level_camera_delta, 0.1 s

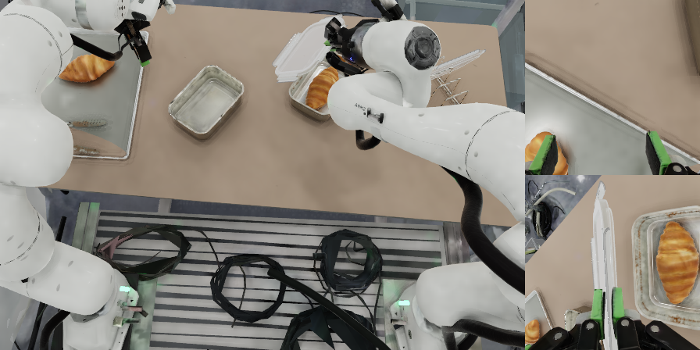R 171 897 682, -30 75 59, 67 60 -43, 5. L -302 1003 734, 0 100 0, 52 0 -85, 74. Camera 1114, 1 93 37, 100 -1 0

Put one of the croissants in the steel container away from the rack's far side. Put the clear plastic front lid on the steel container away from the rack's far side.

R499505501500500500495 L467501502500504500501
